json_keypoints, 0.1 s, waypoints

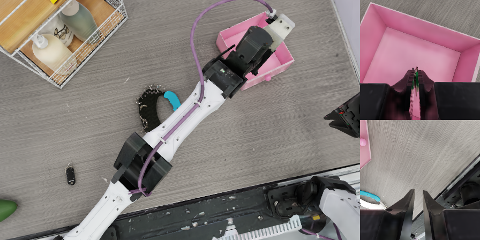R 175 -351 181, 21 -10 -97, -89 -43 -14, 16. L 410 -274 62, 47 -70 -54, -83 -56 -1, 4. Camera 141 5 764, 18 -4 -98, -22 -98 0
{"right": {"points": [150.5, -338.9, 297.7, 191.1, -343.2, 183.5, 159.4, -358.5, 178.3]}, "left": {"points": [353.6, -189.9, 126.3, 400.4, -280.4, 61.8, 420.5, -266.9, 62.0]}}

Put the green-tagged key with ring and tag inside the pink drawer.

{"right": {"points": [150.2, -339.9, 298.0, 191.1, -342.6, 183.7, 158.7, -358.6, 178.3]}, "left": {"points": [353.8, -189.3, 120.2, 401.3, -278.7, 54.9, 418.0, -267.7, 55.1]}}
